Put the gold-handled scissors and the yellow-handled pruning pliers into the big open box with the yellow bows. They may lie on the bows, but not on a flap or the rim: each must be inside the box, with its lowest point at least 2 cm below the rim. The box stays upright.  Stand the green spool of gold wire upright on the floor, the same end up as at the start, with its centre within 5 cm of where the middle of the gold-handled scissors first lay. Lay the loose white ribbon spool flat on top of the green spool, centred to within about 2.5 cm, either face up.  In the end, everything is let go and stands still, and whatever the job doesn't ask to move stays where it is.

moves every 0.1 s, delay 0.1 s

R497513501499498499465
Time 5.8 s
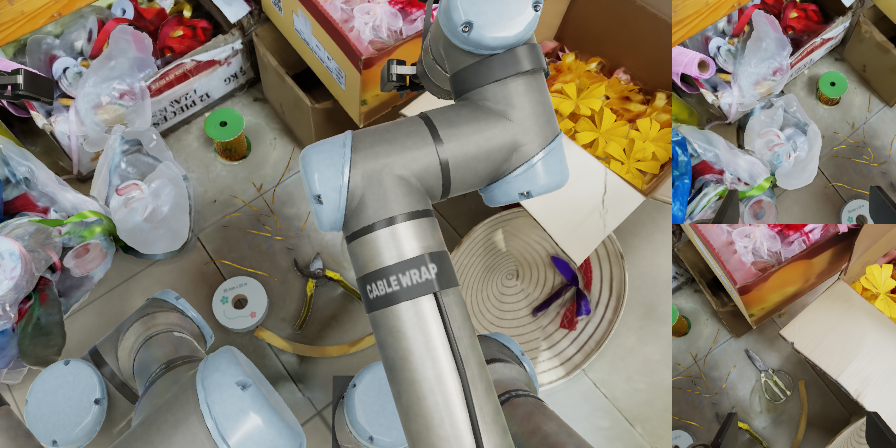C564 R531655372502589546600499496088 L389658375502589545600499498088

R494527503497496499465
R489551506495491497465
R484571508493488496490
R480589509492484495477
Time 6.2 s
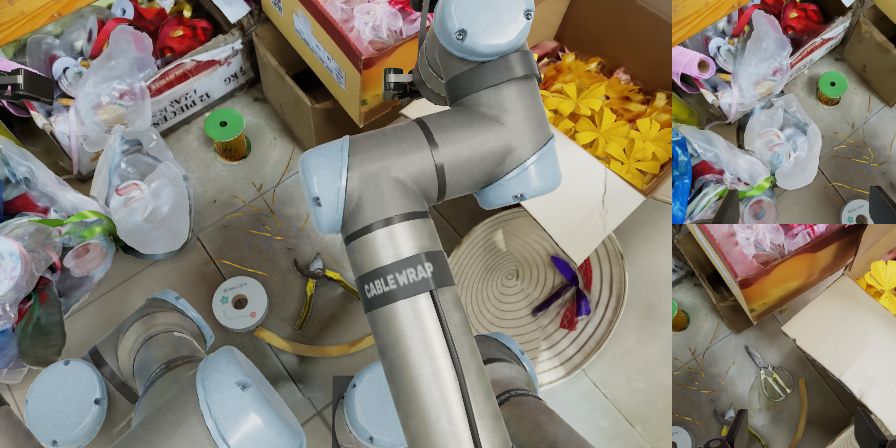C564 R529661373502590544600498499068 L389658375502589545600499498088

R477601509491482494492
R476608509491481493500
R475612508491480492500
R475614507491480491500
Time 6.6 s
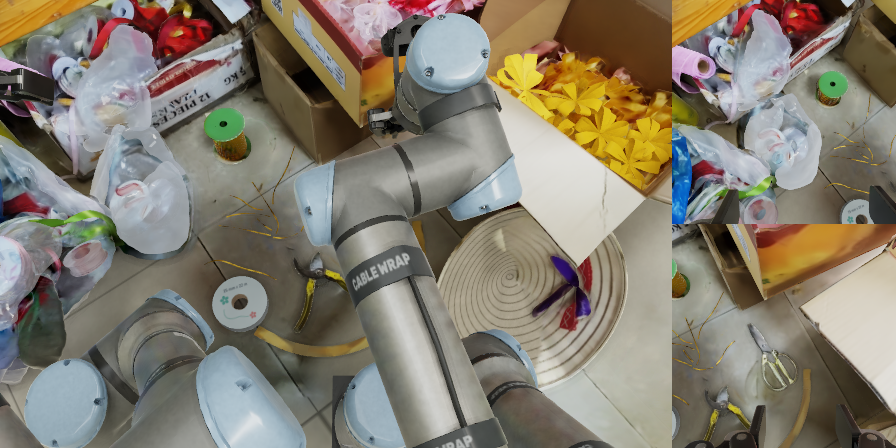C564 R524687376501593537599493515053 L389658375502589545600499498088

R476615505491479491500
R477616504492479490500
R477616503492479490500
R479616502493479490500
